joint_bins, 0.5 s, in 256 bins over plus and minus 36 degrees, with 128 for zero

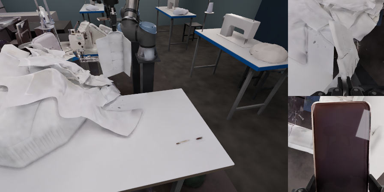R joints -65 -48 -141 -81 90 7, 240 -341 293, 0 0 -100, 30 -95 0, 81. L joints -25 -56 -123 -92 90 63, 228 479 399, 0 -1 -100, 4 -100 1, 9. Camera 251 1348 616, -17 -77 -62, -98 21 0

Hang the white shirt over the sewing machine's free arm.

128 128 128 128 128 128 121 106 129 131 123 128 109 0
